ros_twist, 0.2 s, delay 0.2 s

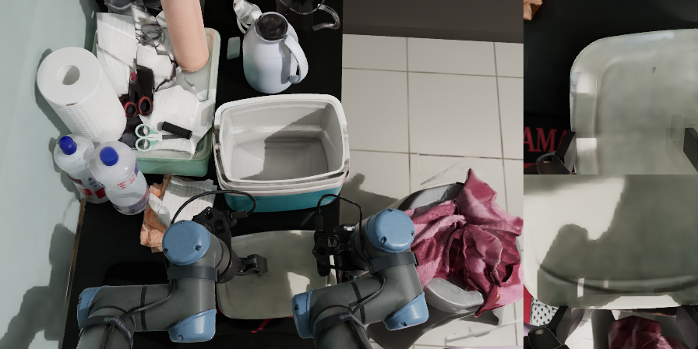R 446 -161 28, -2 20 -98, 99 13 0, 88. L 420 45 42, 4 -25 -97, 14 -96 26, 88. Camera 146 -20 1382, 35 2 -94, 6 -100 0

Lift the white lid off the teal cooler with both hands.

right_twist: {linear: {x: 0.004, y: -0.010, z: -0.008}, angular: {x: 0.00, y: 0.00, z: 0.00}}
right_gripper: {position: 0.088}
left_twist: {linear: {x: 0.000, y: 0.006, z: -0.007}, angular: {x: 0.00, y: 0.00, z: 0.00}}
left_gripper: {position: 0.088}
